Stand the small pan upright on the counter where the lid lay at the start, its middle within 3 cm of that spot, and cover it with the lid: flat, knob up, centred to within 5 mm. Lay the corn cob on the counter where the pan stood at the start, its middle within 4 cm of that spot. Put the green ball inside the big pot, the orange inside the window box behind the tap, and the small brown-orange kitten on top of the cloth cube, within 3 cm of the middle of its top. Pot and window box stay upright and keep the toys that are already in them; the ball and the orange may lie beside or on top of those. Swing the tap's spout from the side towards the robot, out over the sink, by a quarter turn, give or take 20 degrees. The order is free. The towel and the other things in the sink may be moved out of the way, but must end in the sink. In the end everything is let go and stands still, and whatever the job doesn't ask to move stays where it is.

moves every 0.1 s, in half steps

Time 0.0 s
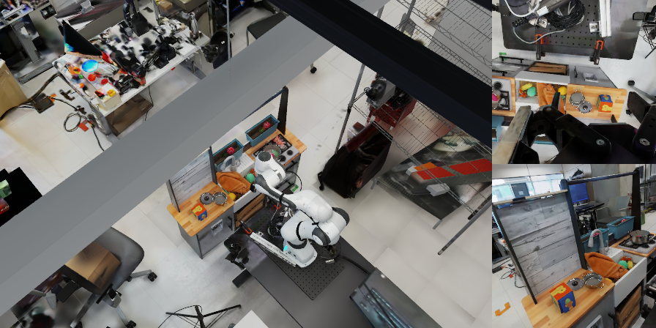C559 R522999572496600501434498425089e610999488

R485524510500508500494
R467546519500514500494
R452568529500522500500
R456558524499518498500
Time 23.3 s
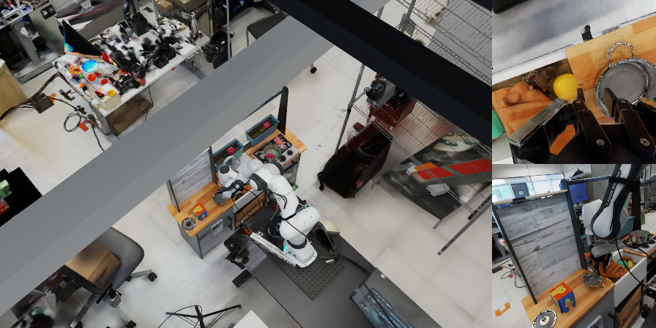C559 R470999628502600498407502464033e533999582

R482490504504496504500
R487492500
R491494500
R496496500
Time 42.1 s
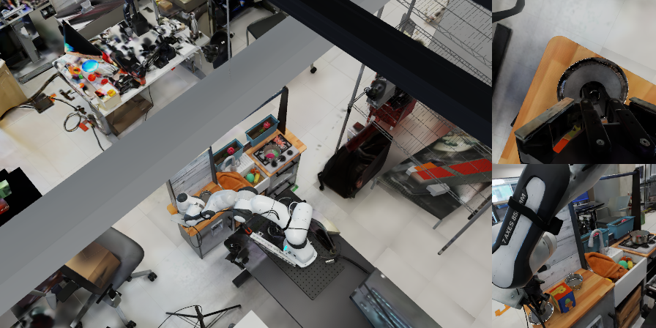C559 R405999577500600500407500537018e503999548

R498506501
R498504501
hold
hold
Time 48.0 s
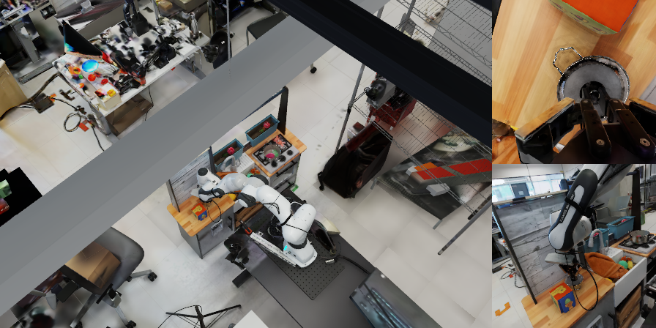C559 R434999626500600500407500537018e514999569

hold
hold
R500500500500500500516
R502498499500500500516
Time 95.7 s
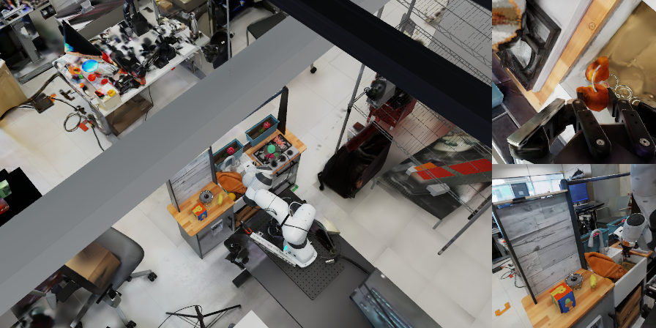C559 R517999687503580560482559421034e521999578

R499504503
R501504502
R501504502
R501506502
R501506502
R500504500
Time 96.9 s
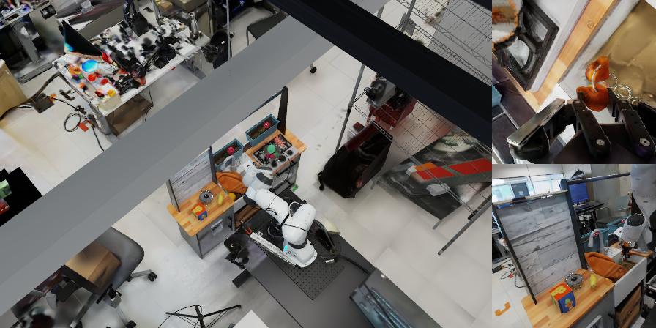C559 R516999686502582558481557420034e523999580

R446434433464514527490
R441408422459518529490
R438398417461516524490
R439406405462512519490
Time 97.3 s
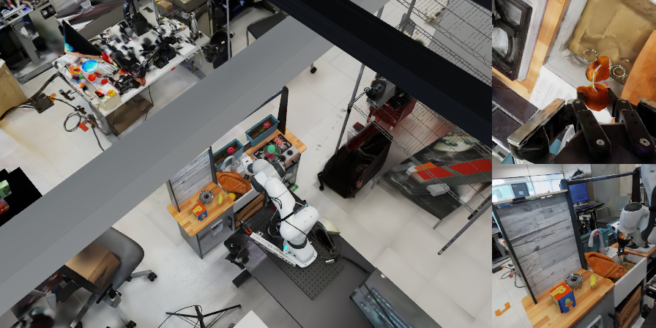C559 R506999680492589544465539415034e537999589

R443424394462508514490
R442444384465506511490
R443456381467504510490
R446462382468504507490
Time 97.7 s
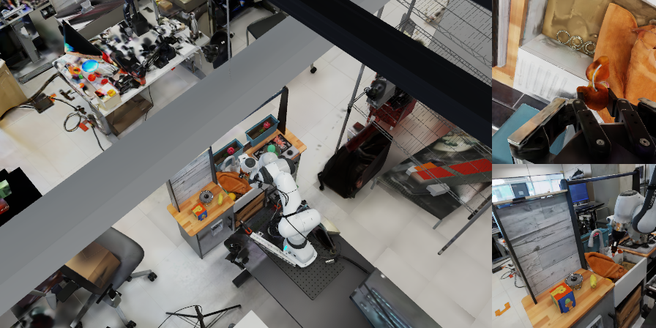C559 R496999671485594532457523413034e548999592

R465474403475502504490
R464476406476502501490
R460478406476502501490
R448476396474502502490
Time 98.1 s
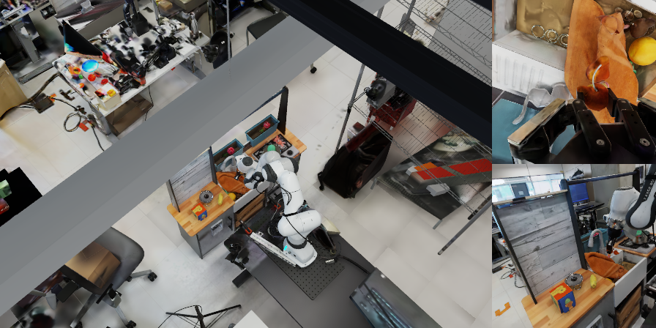C559 R488999662481595524453513413034e552999592

R463480411479500499490
R460482410481500498490
R458484407481500498490
R447484399479500499490
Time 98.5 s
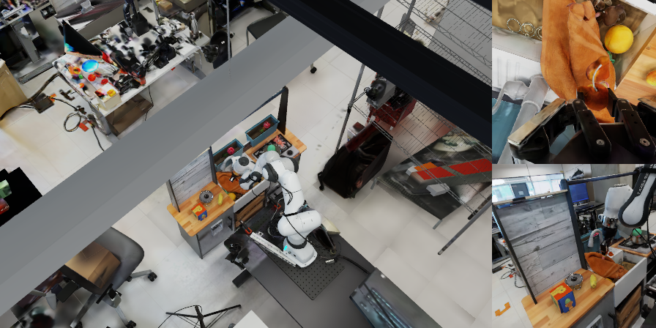C559 R479999655478596518451505413034e552999592

R460486410483500497490
R460488410483500497490
R456490408485500496490
R447490401483502497490
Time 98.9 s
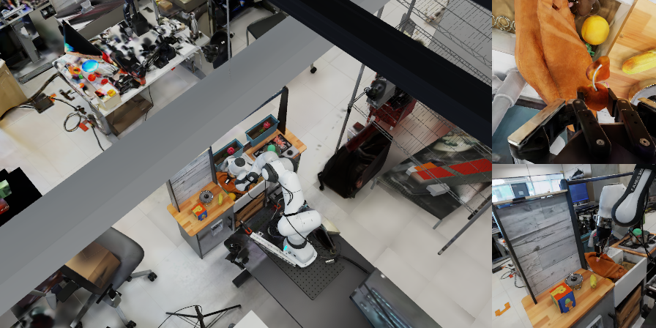C559 R471999648476596513450499413034e551999591

R439490394483502497490
R436490393480502496490
R441490400480502496490
R443490403480504496490
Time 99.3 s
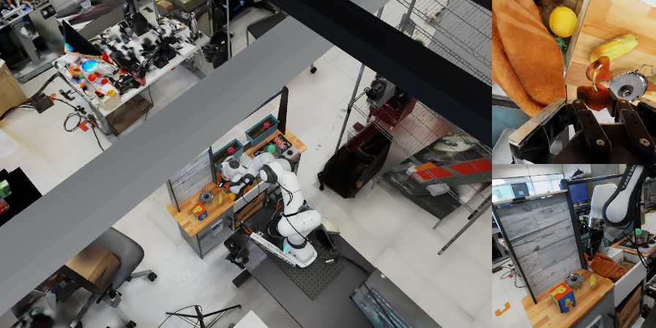C559 R460999637473596507448492415034e547999589

R440492407479504497490
R448494418481504498490
R443496417478504500490
R437500413476506501490
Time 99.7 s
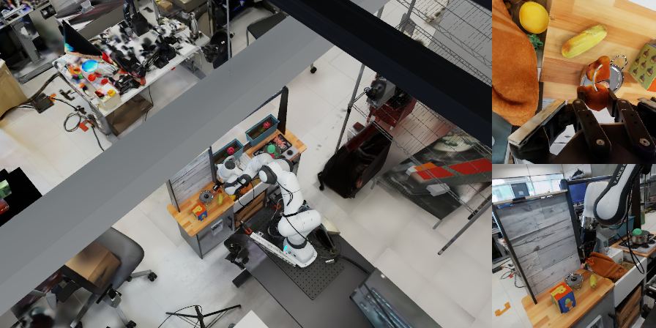C559 R451999629471596501446485417034e546999588

R448506423478504500490
R444510418473504500490
R438512415470506502490
R431512411462508505490
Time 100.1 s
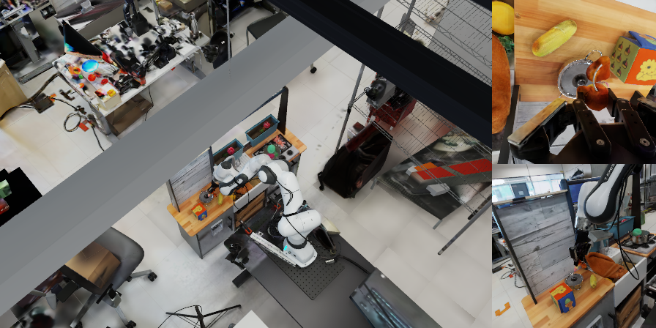C559 R442999622468594493443475422034e544999588

R428510409459508507490
R434512412456508506490
R437512418456508506490
R440512420459506507490
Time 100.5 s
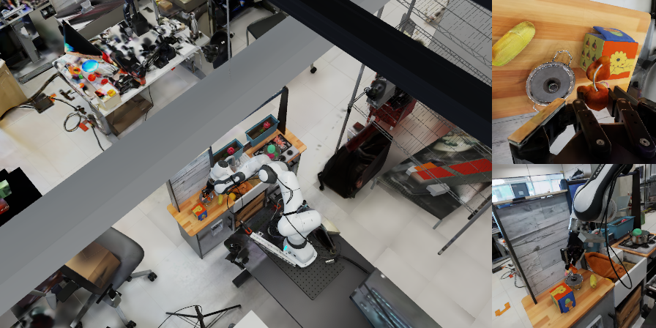C559 R433999614463591480438460432034e544999591

R443512421459504507490
R459512431470500506490
R463518434473496504490
R468524436475496504490
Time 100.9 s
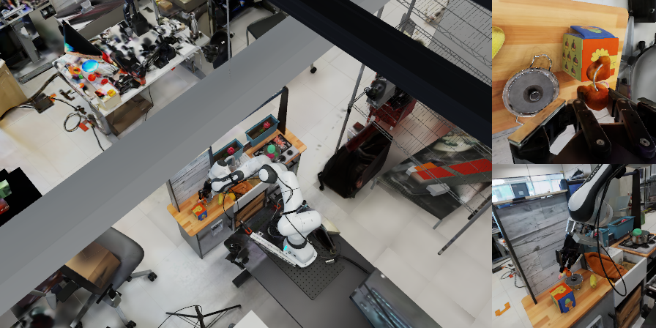C559 R428999610459586471437450441033e544999593

R474522439479494502490
R478524442483494502490
R482524446485492501490
R485524447487490502490
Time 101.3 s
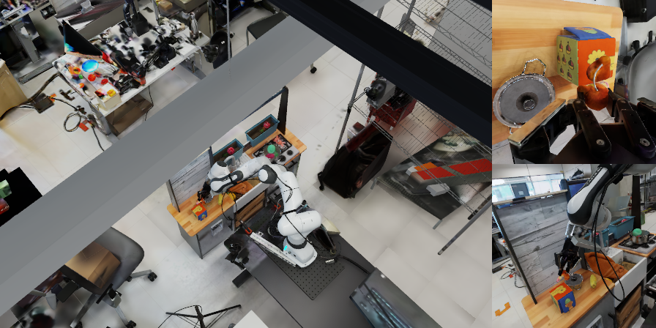C559 R426999609457584468436446445033e544999594

R486518449489490501490
R488518448491490500490
R488520450491490500490
R488518450491490500490
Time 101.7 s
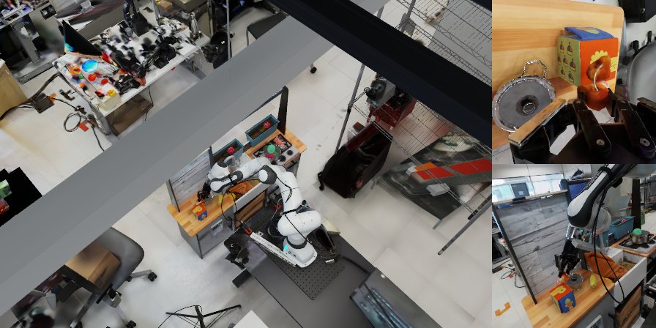C559 R425999609456584467436445445033e544999594

R488518450491490500490
R488518450493490499490
R488514450493490499490
R488510450493490499490
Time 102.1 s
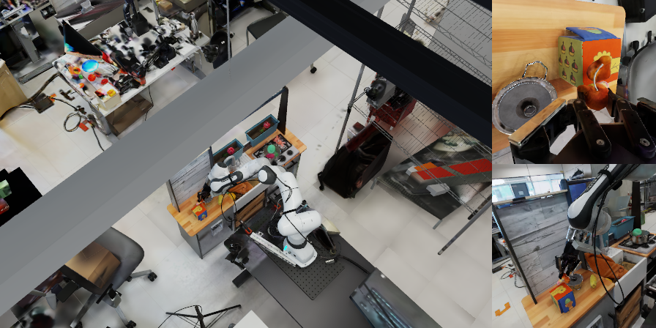C559 R425999609456583466437445446033e544999594

R489508452493490499490
R491506451493490499490
R491506451493490499490
R492506457495490498490
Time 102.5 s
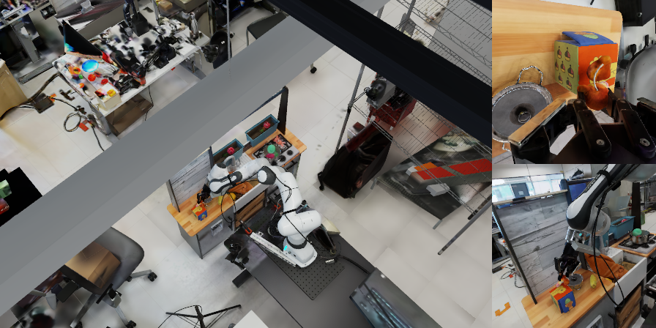C559 R424999605457583464438444446033e543999594

R495504471497494499490
R500502487
R504502500
R508502507
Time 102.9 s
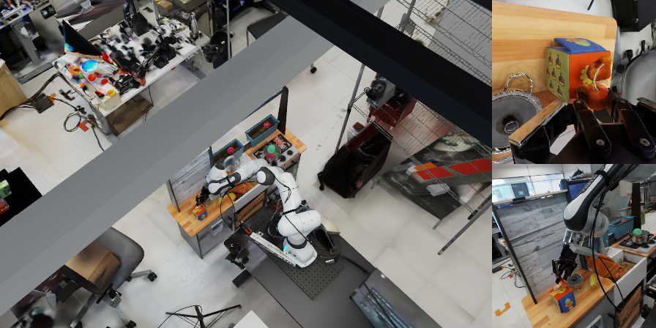C559 R423999602458582462439443445032e541999593

R508502507
R507500505
R504500503
hold
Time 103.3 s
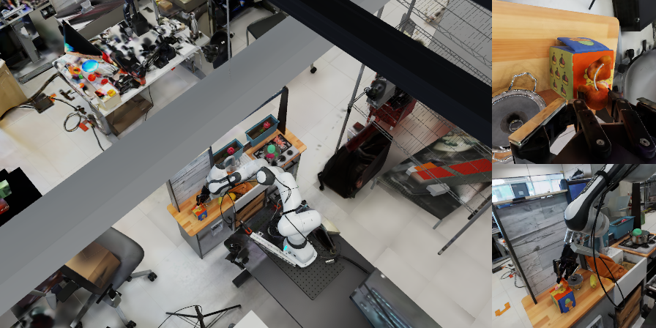C559 R424999603458582462439443445032e541999593

hold
hold
R502498499499500498516
R502498499499500498516
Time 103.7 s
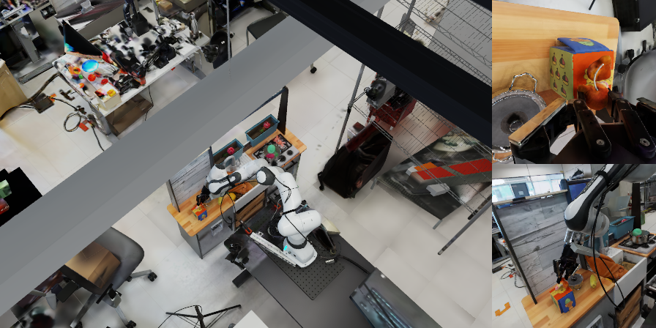C559 R424999602458582462439443445036e541999593

R502498499500500500516
R500496500500500500509
R508468507
R516440514502502499500
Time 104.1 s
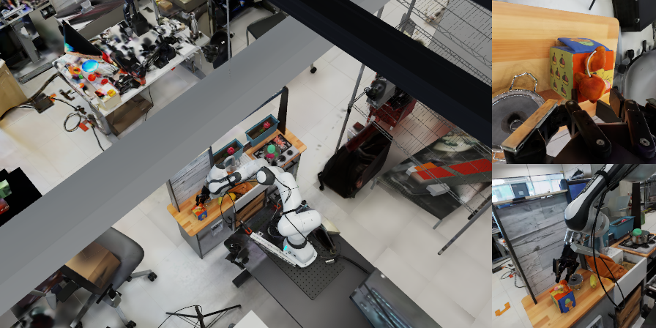C559 R424999603458582462439443445048e542999593

R539418530510510493491
R563404538518518487491
R579412541522524482485
R589426545525526483491
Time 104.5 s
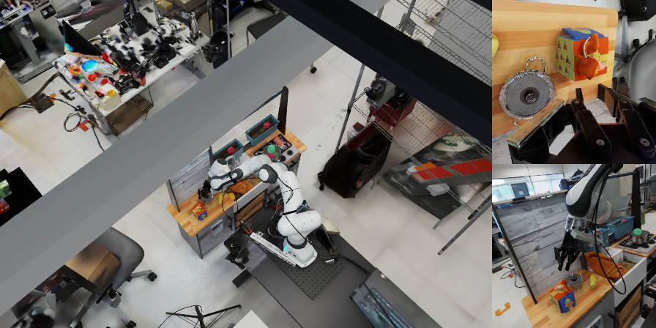C559 R429999611459586471433450446033e545999592

R591440544525526483494
R587448549522524487493
R582454553521522488493
R577454556520522490495
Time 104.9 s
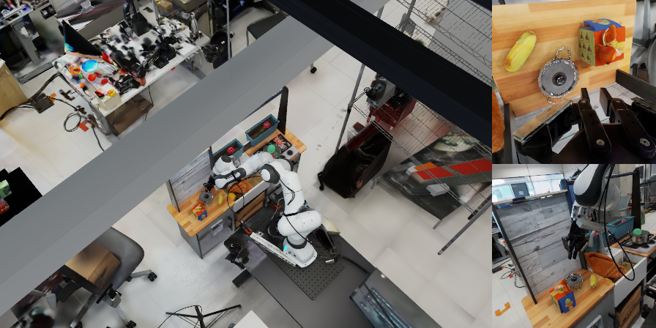C559 R440999621463591485424460448023e547999587

R557464539514516493500
R554466538513516496495
R552464541512514496495
R557462552514516497495
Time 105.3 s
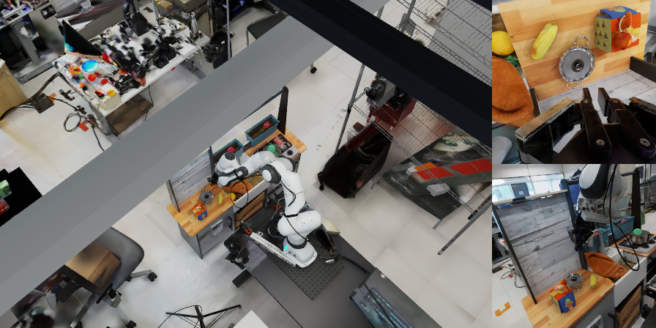C559 R447999630465593493420466451018e550999584

R548470539511512499500
R549468540511512499494
R550468542511514499494
R554464554513514498500
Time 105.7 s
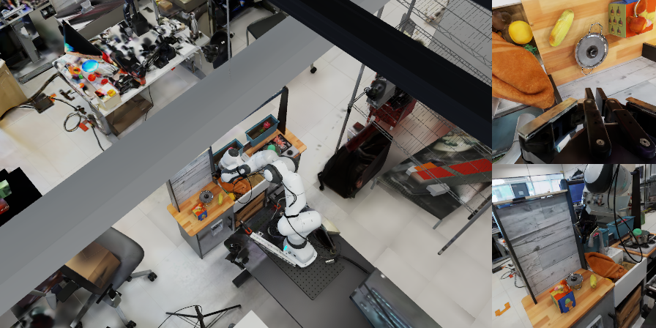C559 R454999639466594500417470453011e552999583

R544470539510512497500
R543470541511512499500
R543470546511512499500
R547470555513514498500
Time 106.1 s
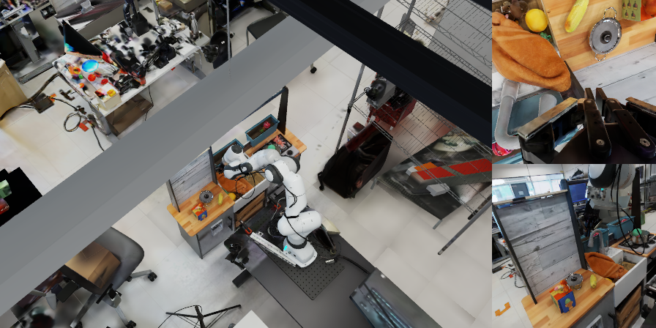C559 R460999648467594506414473456011e554999581

R539476543511512499500
R536478549511512499491
R532478556512512501491
R532478569513514500494
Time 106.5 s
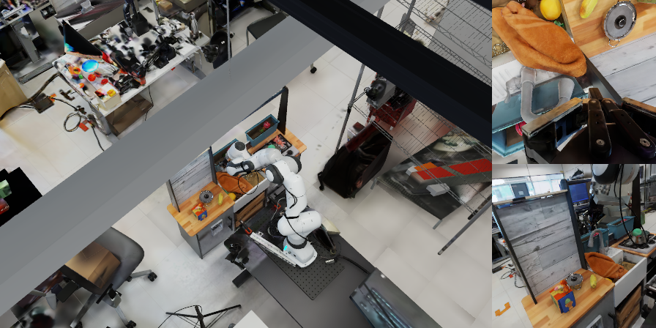C559 R466999657469594513411476460002e555999580

R521484556512512501500
R511490566512512501500
R499498574513512500500
R494502588515512499490
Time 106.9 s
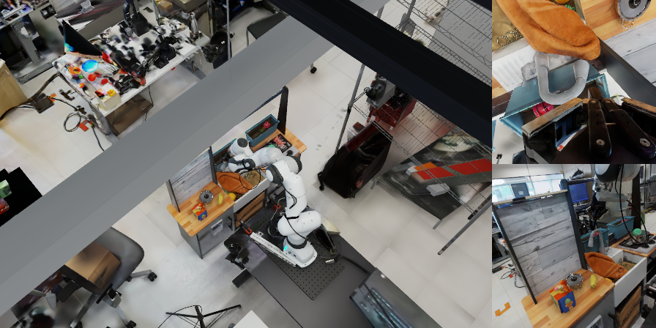C559 R471999667470594519409479465002e555999580

R488510571513510500497
R475530571513508500498
R463548574513508500500
R455556580514510502500
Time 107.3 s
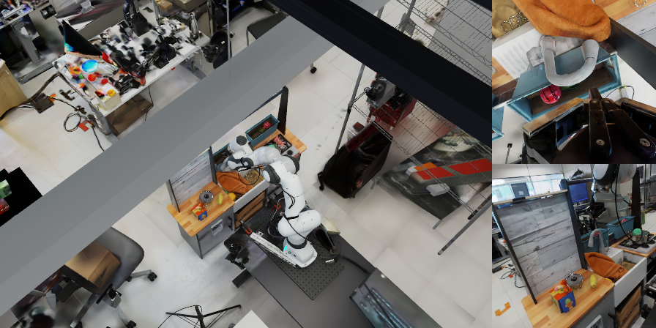C559 R470999677472593525407481468000e551999582

R456554569512508501500
R462562554510506502500
R469564542508502503500
R476562532507502501500
